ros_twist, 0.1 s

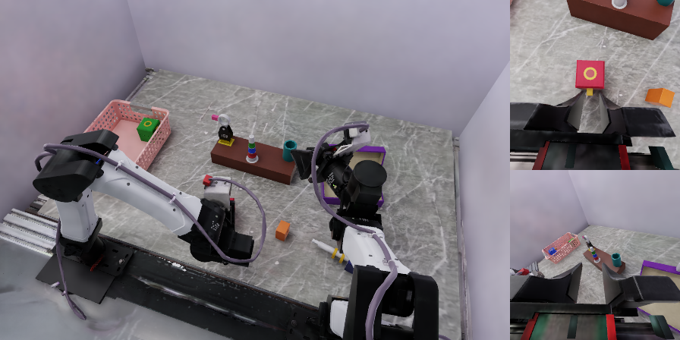R 310 -138 225, 69 73 7, 70 -63 -32, 42. L 169 21 49, 82 19 -54, 25 -97 3, 33. Camera -211 -204 799, 59 21 -78, 33 -95 -1

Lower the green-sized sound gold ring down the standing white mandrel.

right_twist: {linear: {x: -0.089, y: -0.102, z: -0.079}, angular: {x: -0.93, y: 0.18, z: 0.31}}
right_gripper: {position: 0.041}
left_twist: {linear: {x: -0.064, y: -0.030, z: 0.114}, angular: {x: -0.03, y: 0.00, z: -0.03}}
left_gripper: {position: 0.034}
